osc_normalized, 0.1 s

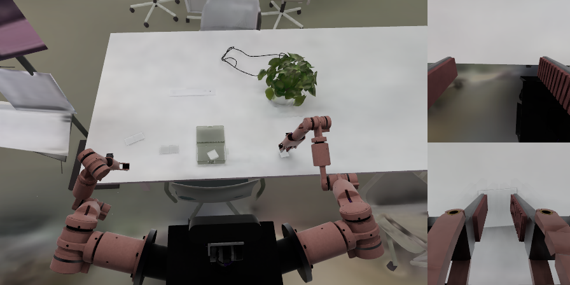R 517 -391 25, 15 2 -99, 10 -100 0, 26. L 385 453 140, 27 2 -96, 2 -100 -2, 81. Camera -112 32 1236, 49 -3 -87, -5 -100 1

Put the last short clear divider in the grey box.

[0.002, 0.004, -0.018, 0.001, 0.061, 0.024, -0.25, 0.000, 0.000, 0.000, 0.000, 0.000, 0.000, -1.00]
